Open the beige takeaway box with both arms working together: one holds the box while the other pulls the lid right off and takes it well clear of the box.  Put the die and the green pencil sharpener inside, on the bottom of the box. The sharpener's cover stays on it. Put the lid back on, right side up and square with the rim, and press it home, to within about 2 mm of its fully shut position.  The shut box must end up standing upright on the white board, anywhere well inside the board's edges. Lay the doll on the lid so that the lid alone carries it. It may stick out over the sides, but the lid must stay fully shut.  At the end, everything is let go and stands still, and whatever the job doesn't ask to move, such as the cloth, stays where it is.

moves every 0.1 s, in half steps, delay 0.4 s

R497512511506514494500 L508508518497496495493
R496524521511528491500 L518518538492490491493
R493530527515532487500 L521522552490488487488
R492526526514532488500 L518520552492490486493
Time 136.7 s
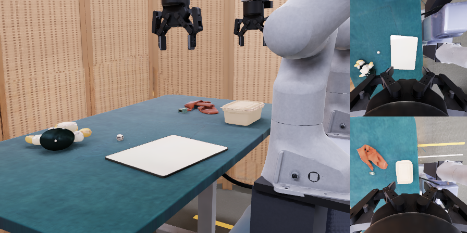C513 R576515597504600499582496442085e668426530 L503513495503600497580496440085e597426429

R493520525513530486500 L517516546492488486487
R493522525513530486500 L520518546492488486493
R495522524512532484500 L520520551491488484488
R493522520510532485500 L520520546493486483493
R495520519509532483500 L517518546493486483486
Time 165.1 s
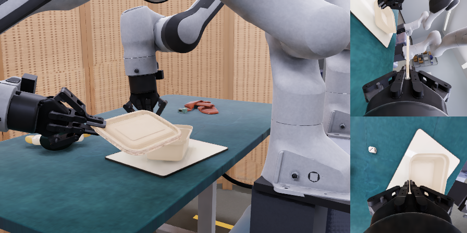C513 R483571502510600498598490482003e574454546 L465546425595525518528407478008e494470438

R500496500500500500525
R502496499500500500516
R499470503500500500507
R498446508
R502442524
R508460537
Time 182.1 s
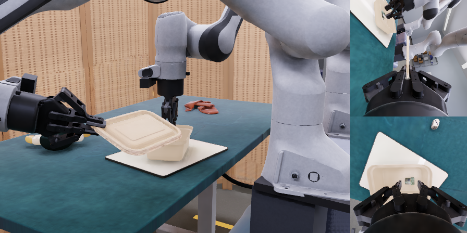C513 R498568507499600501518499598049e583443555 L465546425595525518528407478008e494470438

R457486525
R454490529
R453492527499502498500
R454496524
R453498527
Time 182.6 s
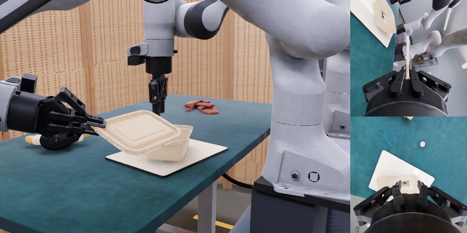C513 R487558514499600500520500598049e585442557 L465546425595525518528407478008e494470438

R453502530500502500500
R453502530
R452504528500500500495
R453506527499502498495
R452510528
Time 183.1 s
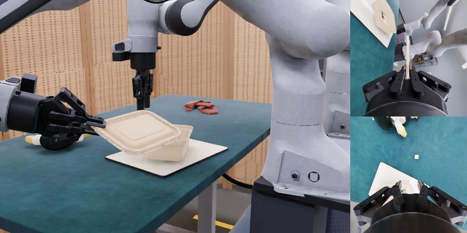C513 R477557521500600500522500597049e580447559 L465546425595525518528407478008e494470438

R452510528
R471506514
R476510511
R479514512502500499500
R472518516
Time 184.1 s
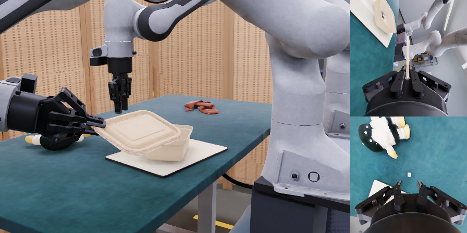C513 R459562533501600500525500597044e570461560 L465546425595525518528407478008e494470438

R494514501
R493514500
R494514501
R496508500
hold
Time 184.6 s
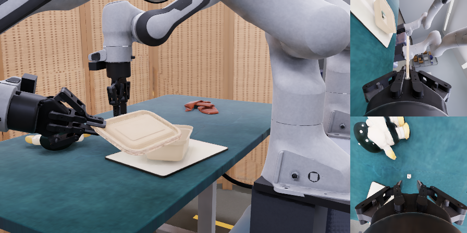C513 R459565534501600500525500597044e569464560 L465546425595525518528407478008e494470438

hold
hold
hold
R497518499501510502500
R497536499501518502500
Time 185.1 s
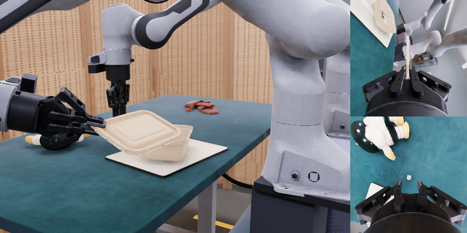C513 R458567534501600500525500597044e568466560 L465546425595525518528407478008e494470438

R498550497498520501500
R499544498498520501500
R498524501500512500500
R499518498
R498520497
R498524501500502500500
R497518502
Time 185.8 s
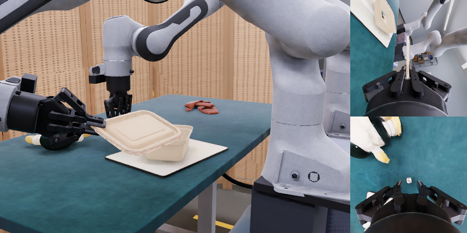C513 R458576534500600500539500592044e566469560 L465546425595525518528407478008e494470438

R497508499
R499508498
R499514498
R498518501
R497512499
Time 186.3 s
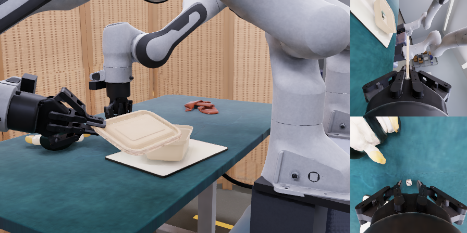C513 R458580534500600500540500592044e565472559 L465546425595525518528407478008e494470438

R497504499500502500460
R499502498500502500460
R500504500500500500460
R500504500500500500469
R500502500500500500478
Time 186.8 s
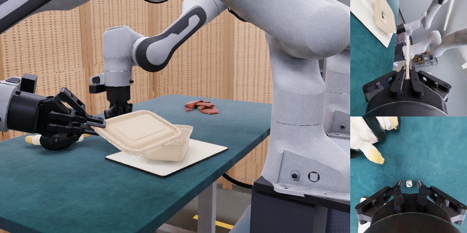C513 R457583534500600500540500592041e565473559 L465546425595525518528407478008e494470438

R500502500500500500484
R500502500500500500484
R500500500500500500484
R500474500
R500446500
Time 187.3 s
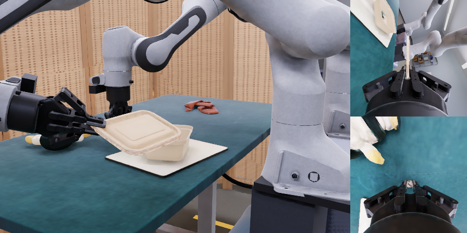C513 R457583534500600500540500592016e565472559 L465546425595525518528407478008e494470438

R514410488499498498490
R527398475499494498490
R535426468499492498490
R537456467499494498490
R537480467497494499490
R537480465498494501490
R541480463498494501490
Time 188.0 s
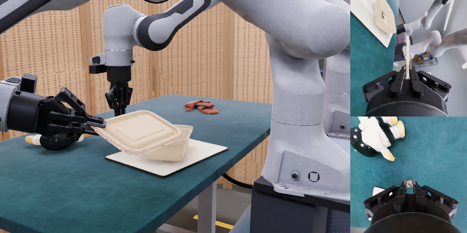C513 R460563530500600501537499593016e570462558 L465546425595525518528407478008e494470438

R541486460499494498490
R541492460499494498490
R541492460500494500490
R541494460498494501490
R541496460498494501490
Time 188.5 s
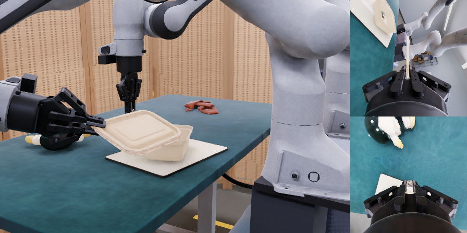C513 R470559520500600500531500595016e575453557 L465546425595525518528407478008e494470438

R540500461500494500490
R540502461500494500490
R540504461500494500490
R541508463500494500490
R539514464
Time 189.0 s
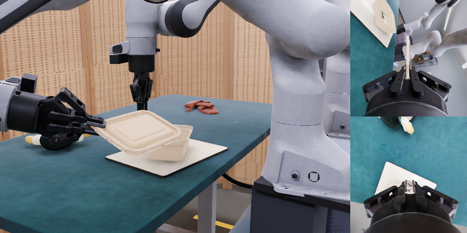C513 R479558510500600500525500597016e579448555 L465546425595525518528407478008e494470438

R538516462501496502490
R533524465501494502490
R531530470
R524540477
R518544483
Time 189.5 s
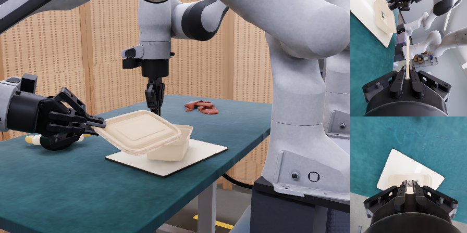C513 R489561500501600500520500598016e582445552 L465546425595525518528407478008e494470438

R508530491
R502524496
R500522500
R501530497
R501526497
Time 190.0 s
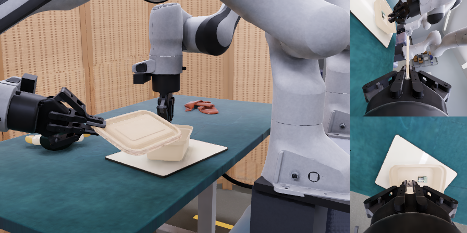C513 R496571493500600500518500598016e580446549 L465546425595525518528407478008e494470438

R499510498
R499508498
R497510499
R498516501
R498516501
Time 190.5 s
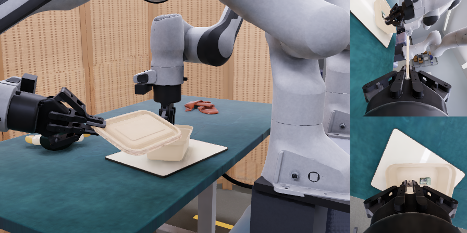C513 R496576493500600500518500598016e578449549 L465546425595525518528407478008e494470438

R500514500
R499508498
hold
hold
hold
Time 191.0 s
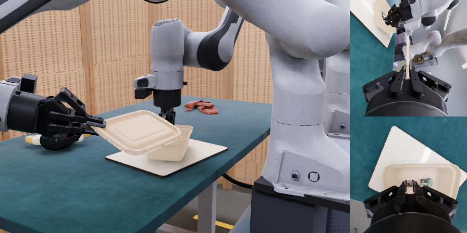C513 R496580493500600500518500598016e576451549 L465546425595525518528407478008e494470438

hold
hold
R500500500500500500516
R500500500500500500516
R500498500500500500516
R500498500500500500508
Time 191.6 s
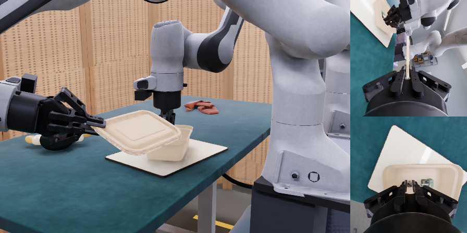C513 R496580493500600500518500598016e576451548 L465546425595525518528407478008e494470438

R501468502
R502440503
R509420516499492498500
R513428527499486498500
R513454527496476498500
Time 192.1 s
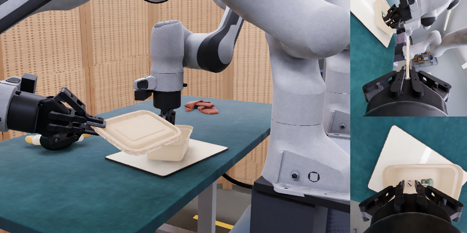C513 R496580493500600500518500598032e577450549 L465546425595525518528407478008e494470438

R511470519497468499500
R511478515499466498500
R508478518499464498500
R508476518499464498500
R508480518499466498500
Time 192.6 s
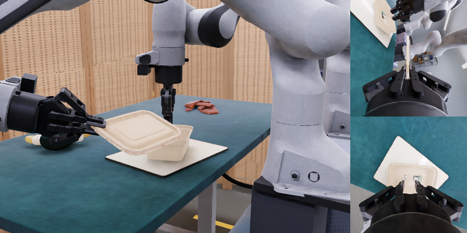C513 R497564497500600500504500600032e585442552 L465546425595525518528407478008e494470438

R510480517500466500500
R510478517500464500500
R508480518499464498500
R508482518499466498500
R508482518497466499500
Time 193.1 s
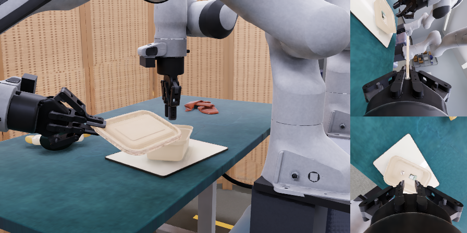C513 R499558502500600500468500595032e588438556 L465546425595525518528407478008e494470438

R511480519498464501500
R511480519499464498500
R508482518499464498500
R508482518499466498500
R509482520498466501500
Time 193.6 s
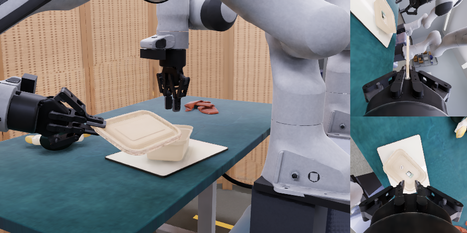C513 R500553507500600501438499579032e592436559 L465546425595525518528407478008e494470438

R512480521497464499500
R512480521497464499500
R510478525499466498500
R512478525499466498500
R510486513499480498500
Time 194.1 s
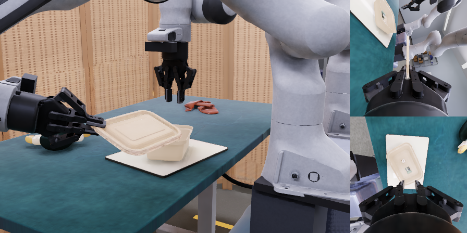C513 R502549512500600501418499557032e596433562 L465546425595525518528407478008e494470438

R505496504
R504502495
Re503496494
hold
hold
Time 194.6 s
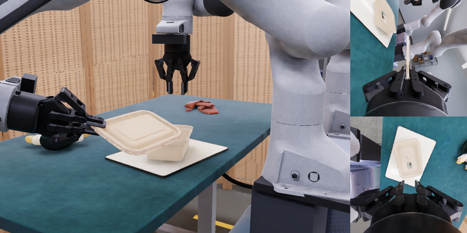C513 R504544517500600501406500534032e601431564 L465546425595525518528407478008e494470438

hold
hold
hold
hold
hold
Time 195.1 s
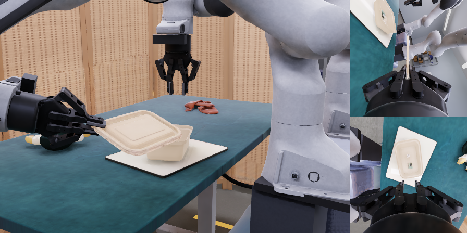C513 R504544516501600500406501534032e601430563 L465546425595525518528407478008e494470438

L502504524499494498492
L505506545498490497492
L508508558498488497492
L506506554496490498492
L505504553497486495492
L506504554497486495492
L508506553497486495492
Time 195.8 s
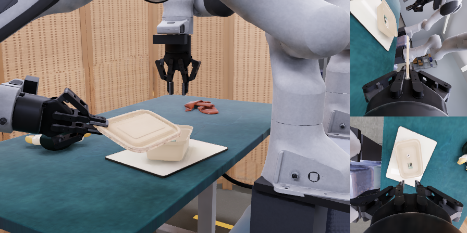C513 R504544517501600500406501534032e601430563 L465548431595523522527406481008e494470439

L506506554497486495492
L507506556497486495492
L508508553497484495492
L510508554497486495492
L509506552497486495492
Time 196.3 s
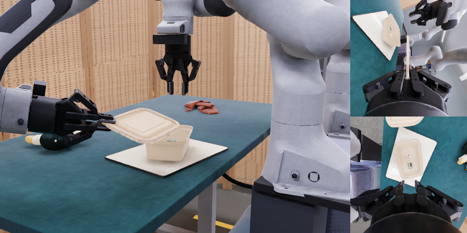C513 R504544517501600500406501534032e601430563 L467549446593519533525404487008e495468441

L511510551497486495492
L514510552499484494492
L517510550499486494492
L516512551497486495492
L517514550498488497492
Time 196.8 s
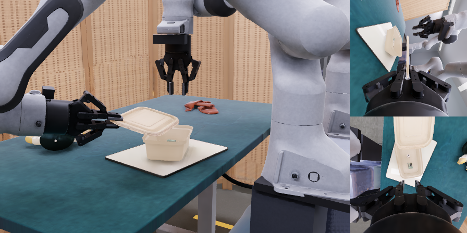C513 R504544517501600500406501534032e601430563 L469551459589516542521403492008e496466444

L521514548500488496492
L525516543500490496492
L526518541499492498492
L517510525
L515508519
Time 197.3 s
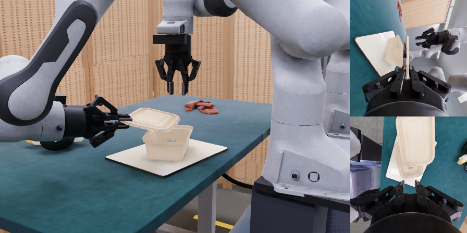C513 R504544517501600500406501534032e601430563 L474555473584511553516401496008e497463447

L516510516
L521514520
L516510516
L509506508
L507504505
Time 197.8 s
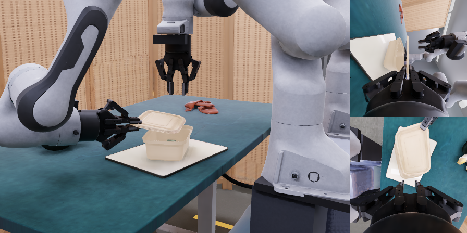C513 R504544517501600500406501534032e601430563 L479559479582511556515401497008e498461449

L511506507
L510506510
L510506510
L509506508
L505502504
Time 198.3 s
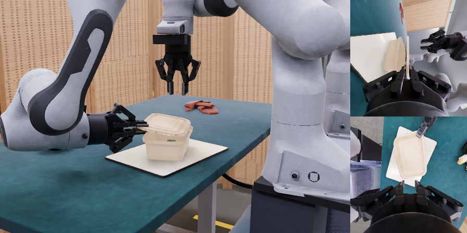C513 R504544517501600500406501534032e601430563 L482561482582511556515401497008e498461450

hold
hold
hold
hold
hold
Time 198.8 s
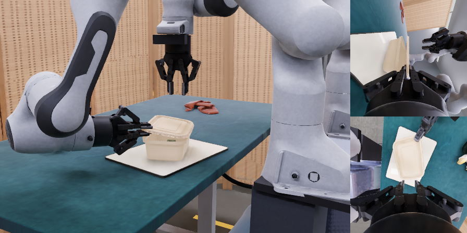C513 R504544517501600500406501534032e601430563 L484563483582511556515401497008e499460451

R496508481500500500491 L500500500
R495516464500500500491 L499500503
R495522452500500500485
R494522457501500502490 L499502503
R491522461501500502484 L498504501
R492526458500500500491 L500506500
R491528461500502500490 L500508500
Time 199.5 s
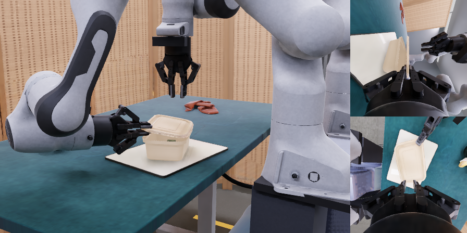C513 R504546511501600500406501534022e598432562 L484563483582511556515401497008e499460451

R492528466 L500508500
R495518480 L498506501
R495520484 L498504501
R494520490
R495526484
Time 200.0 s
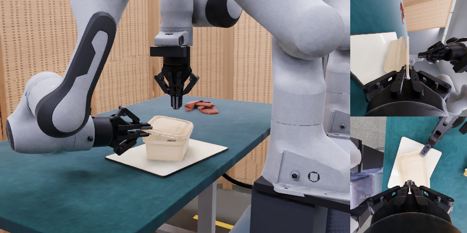C513 R503553500501600500406501534001e591437561 L484564483582511556515401497008e499460451

R496518489
R495512496
R497514499
R499518498
R498518497
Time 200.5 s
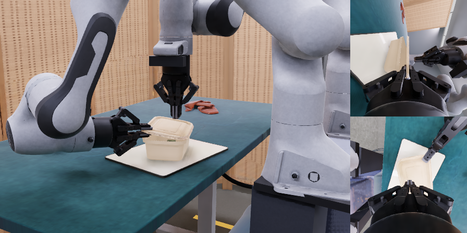C513 R502558496501600500406501534001e587440559 L484564483582511556515401497008e498461451

R496516498
R497512499
R497506499
hold
hold
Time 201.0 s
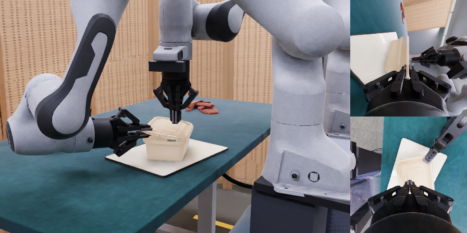C513 R502562496501600500406501534001e585442559 L484564484582511556515401497008e498461451

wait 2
R498504501
R500508500
R500508500
R500508500
R500508500
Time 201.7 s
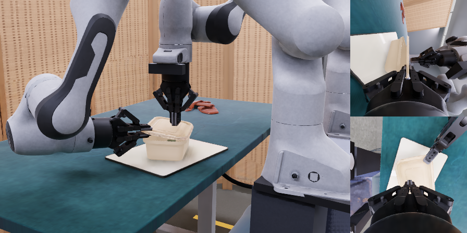C513 R502562496500600500406500534001e584442559 L484564484582511556515401497008e498461451

R500508500
R500510500
R500510500
R500512500
R500500500 L500500500
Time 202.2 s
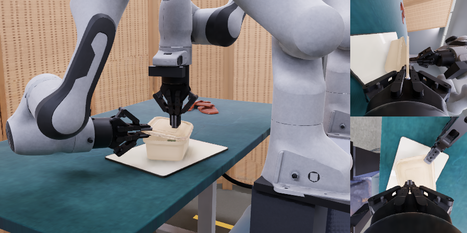C513 R502564496500600500406500535001e584443559 L484564483582511556515401497008e498461451

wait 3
L500500500500500500514
L500498500500500500508
L500496500500500500508
hold
L496500498
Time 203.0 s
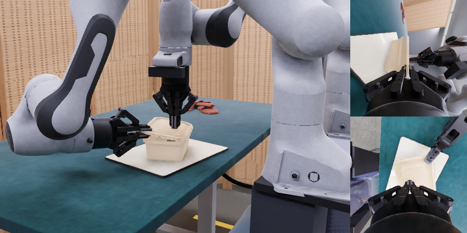C513 R502564496500600500406500535001e584443559 L484564483582511556515401497008e498461451

L493500495
L482500489
L475500485
L471500482
L474500483
L478500485
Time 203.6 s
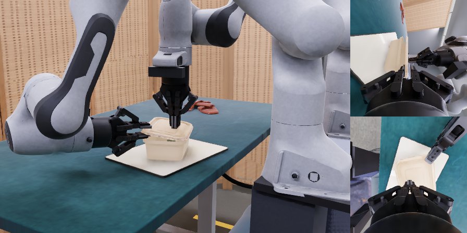C513 R502564496500600500406500535001e584443559 L483564483582511556515401497016e498462451

L488502491
L491504492
L491504492
L485502490
L487502489
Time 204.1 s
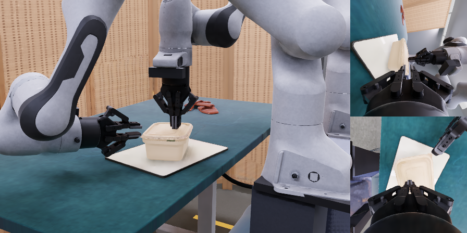C513 R502565496501600500406500535001e584443559 L477563480582511556515401497016e496465449

L487502489
L491502492
L494502494
L499504498
L499506498
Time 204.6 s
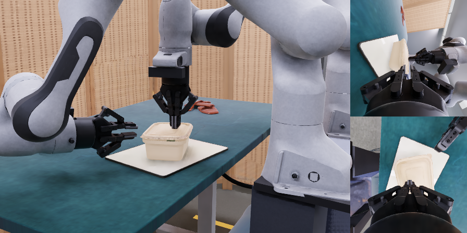C513 R502564496500600500406500535001e584443559 L475563478582511556515401497016e496466448

L499504498
hold
hold
hold
R500504500
R500506500
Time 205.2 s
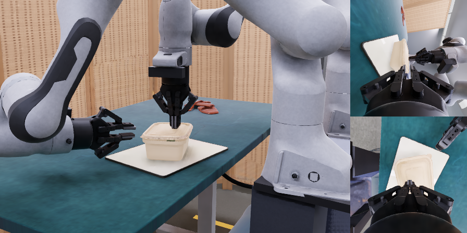C513 R502564496500600500406500535001e583443559 L474563477582511556515401497016e495467448

R500508500
R500510500
R498510501
R498510501
R498510501
R498512501
R498512501
R498512501
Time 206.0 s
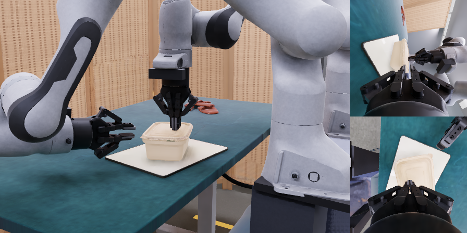C513 R502566496501600500406500534001e583444559 L474563477582511556515401497016e495467448

R500512500
R500512500
R500500500
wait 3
R503470501 L488480495
R504438502 L475458489
R517424518 L463450496
R532436528 L461462509
R527472523 L477486516
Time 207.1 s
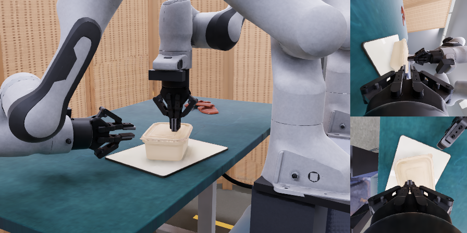C513 R502566496500600500406500535001e584443559 L474563477582511556515401497016e495467448

R525480523 L475492521498502504500
R530480524 L466488524495502507500
R543478538 L456482535490504515500
R544480539 L458488538488504519500
R543490535 L464494537485506522500
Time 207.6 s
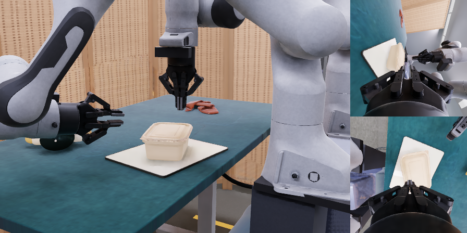C513 R507552500500600500406500535001e596433560 L466554478582513555517401498016e496466448

R542490536 L464496534485506522500
R543492538 L463498535484506523508
R543494538 L464500537485506525508
R542496536 L465500536485508525514
R542496536 L466500538485508525508
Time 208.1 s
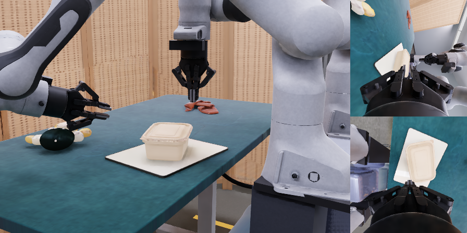C513 R516548509500600500406500535001e607427557 L456552487581531549533406506016e497463453

R542496536 L464502537486506527514
R543496535 L464504537485506530508
R543498535 L465502536485506530515
R541498539e546502476 L468500537487508529508
R541498539 L466502538487506529514
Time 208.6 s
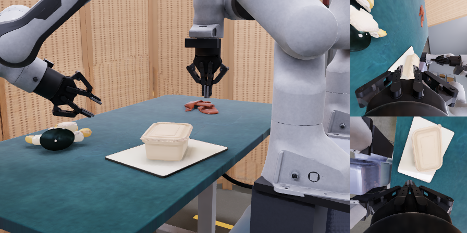C513 R528546520500600501406500535001e626421540 L445552498572559537558420517034e502457462

R542498536 L465504536485506530508
R542498536 L466502538487506529515
R542496536 L466502538487506529508
R525496520 L464504534489506529514
R509498504 L464502534489508529508
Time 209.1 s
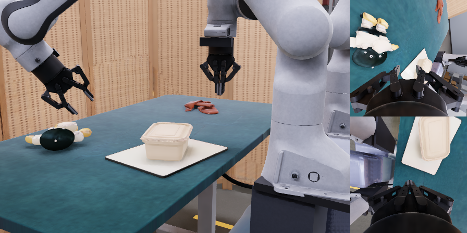C513 R537546529500600500406500535001e638422528 L436552507556579524577439521053e507452468

R499500494 L465502536488506528515
L464504537488506528508
L464508537491506528510
L465508536493504527500
L464510534493504525500
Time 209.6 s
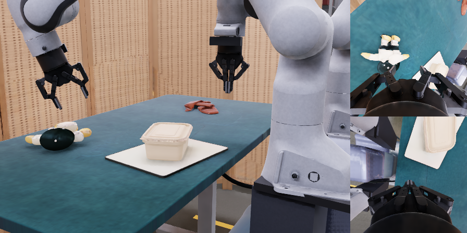C513 R544546535500600500406500534001e646423524 L426552519531595510593468519075e513449476

L465510536492504523500
L477510520494502513500
L482514517496500509500
L478514515498500508500
L478516522498502508500
